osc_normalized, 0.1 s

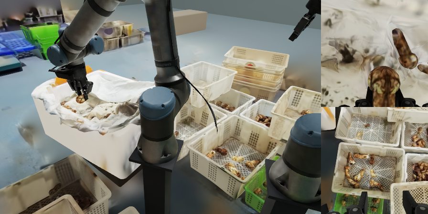R 499 -206 752, 13 33 -93, 93 -36 0, 50. L 178 678 469, 0 0 -100, 6 100 0, 30. Camera -580 16 979, 81 28 -52, 33 -94 0

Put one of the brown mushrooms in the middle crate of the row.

[0.000, 0.000, 0.000, 0.000, 0.000, 0.000, -0.13, 0.009, -0.038, 0.072, 0.006, -0.002, -0.061, 0.32]
